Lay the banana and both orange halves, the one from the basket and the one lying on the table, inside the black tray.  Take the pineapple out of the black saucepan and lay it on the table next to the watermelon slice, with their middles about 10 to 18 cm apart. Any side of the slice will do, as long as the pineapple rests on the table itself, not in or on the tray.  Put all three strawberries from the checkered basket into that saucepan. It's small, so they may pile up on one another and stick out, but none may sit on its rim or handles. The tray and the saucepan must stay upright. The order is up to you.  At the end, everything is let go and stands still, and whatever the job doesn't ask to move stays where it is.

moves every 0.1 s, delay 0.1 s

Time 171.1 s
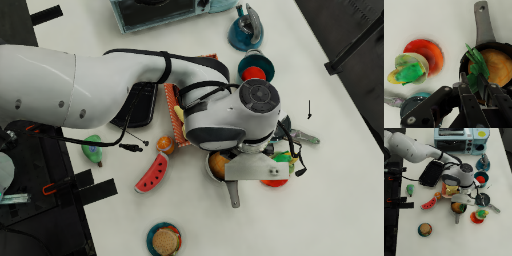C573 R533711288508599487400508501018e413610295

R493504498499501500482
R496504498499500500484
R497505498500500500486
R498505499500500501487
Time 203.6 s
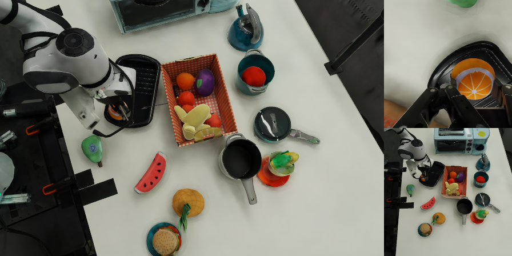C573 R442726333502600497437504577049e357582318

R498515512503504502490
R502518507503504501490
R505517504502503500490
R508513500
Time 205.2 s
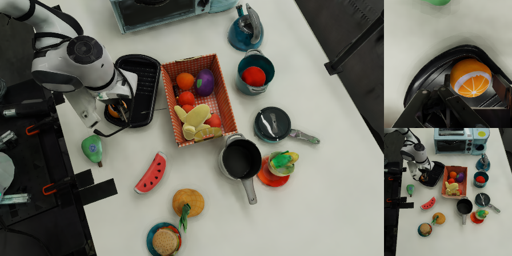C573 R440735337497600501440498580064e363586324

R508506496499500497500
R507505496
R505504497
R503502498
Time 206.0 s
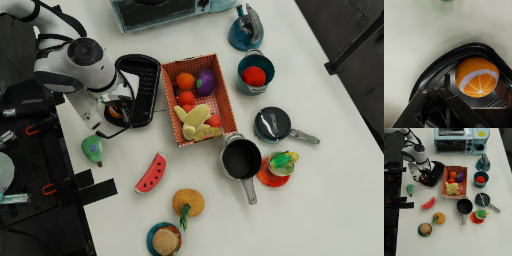C573 R442737336500600499440501580064e363587327

hold
hold
hold
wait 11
R498501500
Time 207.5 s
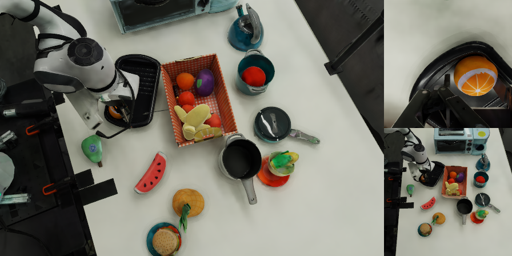C573 R442736336500600500440500580064e363587326

R498501499
R498501499
R498501499
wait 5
R498489501
R497479500
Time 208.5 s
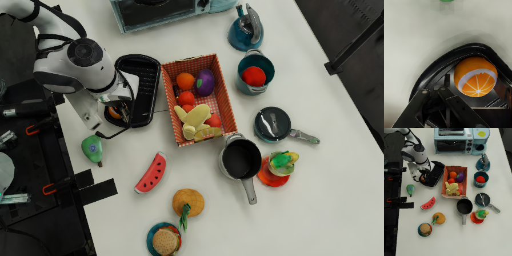C573 R442736335500600500440500580064e362586325

R501464501499501499500
R503453503499503499500
R520451504497507498500
R536453504495510497500
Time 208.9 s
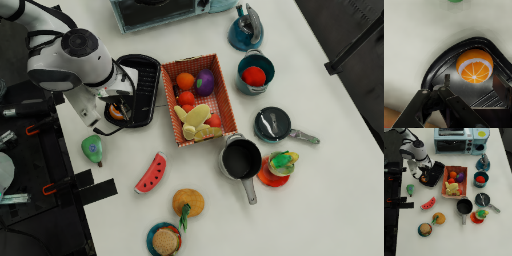C573 R444726334503600498440503580064e358583320

R546460501493510495500e497505512
R553463499491509494500e500510523
R553468497489509494500
R540477496490507495500
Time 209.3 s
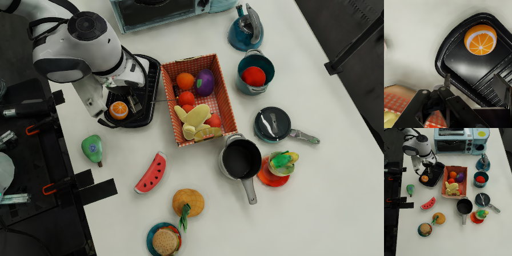C573 R457715335506600497447506585064e358582319

R539480496489507495500
R541481496488507495500
R547479496488508494500
R538483496489506495500
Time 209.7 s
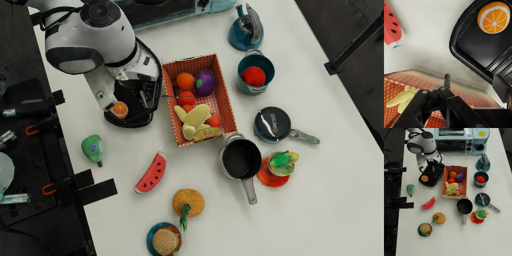C573 R466710335509599493452511587064e359584323

R539483496489507496500
R541483498488507496500
R547481498488508495500
R538485499489506496500e513522528
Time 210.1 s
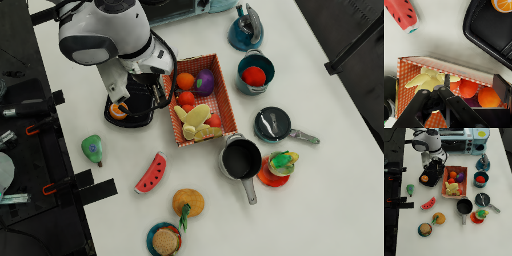C573 R476705333513598487458517589064e362588328

R536487499489506496500
R533489500489506497500
R533489500490506497500
R531490500490506497500
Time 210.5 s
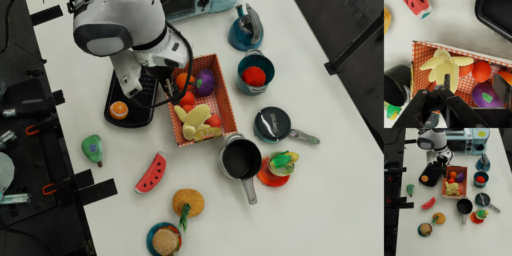C573 R486700333515597482463522590064e366592333

R524493500491505498500
R520495501491504498500
R517497502492504498500
R516498503492504498500
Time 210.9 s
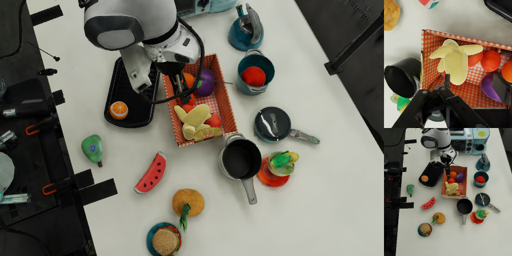C573 R493697332517596478466527590064e369595336

R515498503493504499500
R514498503493503499500
R514498503493503499500
R513499503493503499500
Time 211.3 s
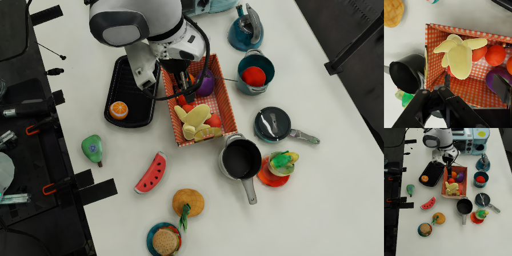C573 R496696331518595476468528591064e370597337

R510500504494503500500
R507502504494502500500
R505503504494502500500
R503503504495502500500
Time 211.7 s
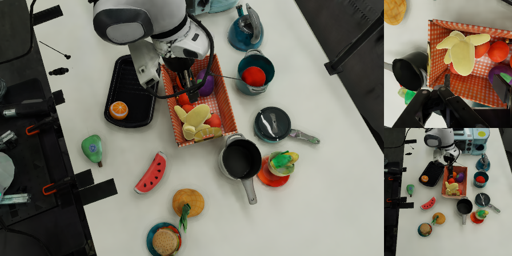C573 R497695331518595475469529591064e371598338

R503503504495502500500
R503503504495502500500
R503503504495501500500
R503503502496501500500
